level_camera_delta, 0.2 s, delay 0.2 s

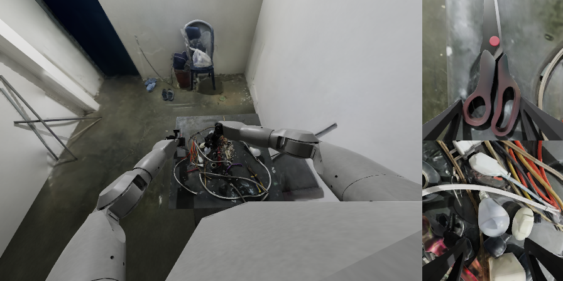R -12 849 396, -37 91 -19, -75 -17 64, 71. L -271 901 448, -2 91 41, 100 -1 5, 71. Base. Head -17 63. Camera 923, 0 89 46, 100 0 0

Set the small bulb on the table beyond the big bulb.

R495506501501500500501 L497501499500500500519 B500500500
